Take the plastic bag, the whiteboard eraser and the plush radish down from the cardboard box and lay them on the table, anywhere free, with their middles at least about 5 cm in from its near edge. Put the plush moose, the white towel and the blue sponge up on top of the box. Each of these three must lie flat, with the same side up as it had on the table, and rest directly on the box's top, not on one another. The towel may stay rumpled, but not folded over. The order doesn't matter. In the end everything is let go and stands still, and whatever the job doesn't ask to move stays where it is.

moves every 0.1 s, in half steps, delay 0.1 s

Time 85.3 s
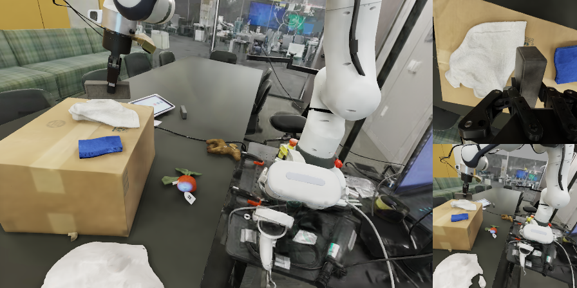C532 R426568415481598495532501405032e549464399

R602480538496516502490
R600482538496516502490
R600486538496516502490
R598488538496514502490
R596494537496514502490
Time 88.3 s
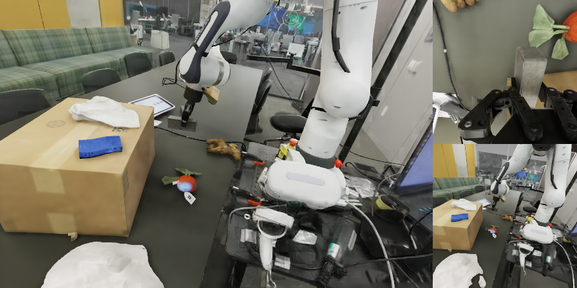C532 R480614462481598501492500400032e551466413

R512568543498512504490
R510554537498510504490
R510558541498512502490
R508562541500512504490
R508570543500514504490
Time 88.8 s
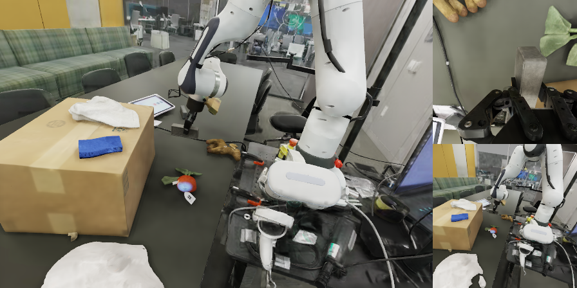C532 R483626468481598502487500401032e544474421

R506554536500512504490
R506560538500512502490
R504564540500512504490
R504572542500514504490
R504556536500512504490
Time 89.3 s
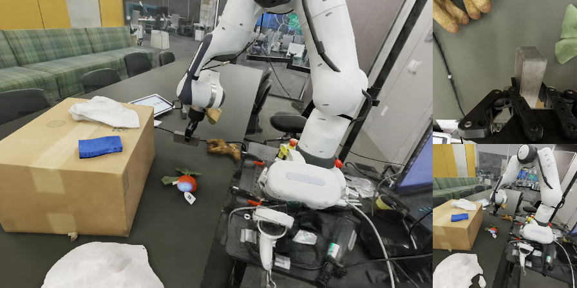C532 R485640473481598504480500402032e540483430

R503556534500512502490
R501552532500510504490
R496532524500508504490
R496532520500508504490
R498530518502508504490
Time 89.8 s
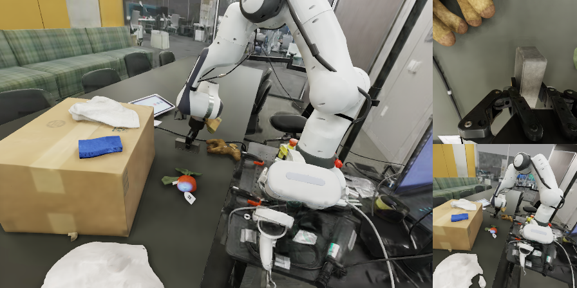C532 R486652477481598504475499403032e537494438

R497524514502506504490
R499522510502506502490
R501518508
R501512508
R501504508
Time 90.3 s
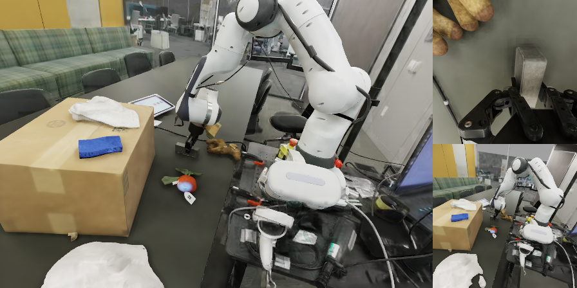C532 R486659477481598505473500404032e536500442

R501502510
R501500510
R503502510
R505508508
R505506508
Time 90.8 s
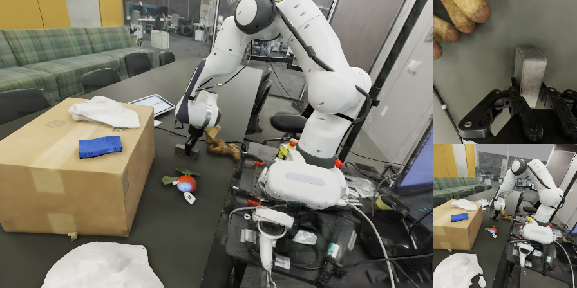C532 R486661477481598505472500404032e536502443

R505506508
R505506508
R505506508500500502524
R505506508500500502524
R505506508500500502524
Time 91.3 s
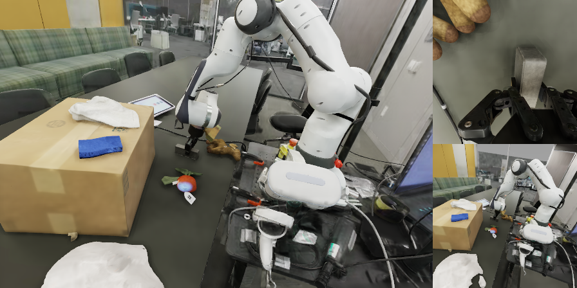C532 R486661477481598505472499404035e536502443

R505502510502502502517
R501494510502502502508
R499488506
R496486502
R498488500
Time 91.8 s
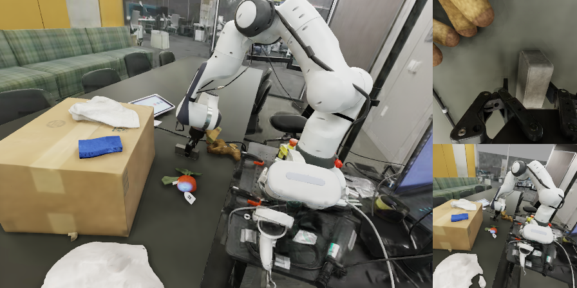C532 R487663478480598506472500404056e537504445

R502490498
R504490498
R504490498
R504492496
R506494495
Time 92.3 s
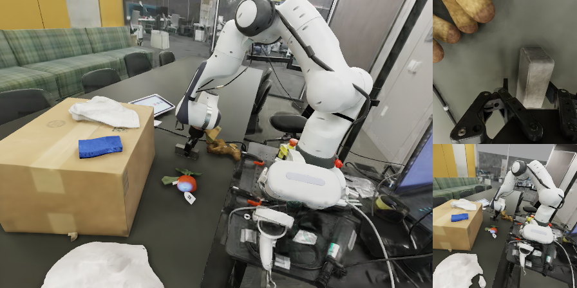C532 R486662479479598506471500404056e537504445

R505496493
R505498493
R504500496
hold
hold
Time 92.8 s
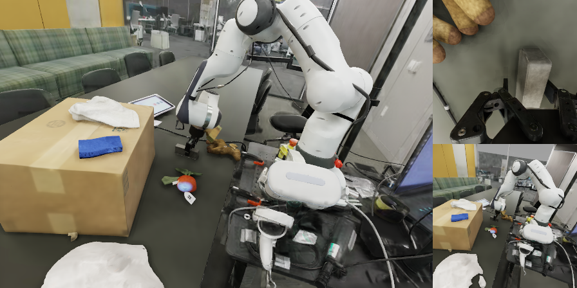C532 R487662478480598506472500404056e537502444

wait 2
R506472497498502498500
R512442497498504498500
R530416503498520498500
R547398509500534498500
R564402514500544498518
R572412515498546498518
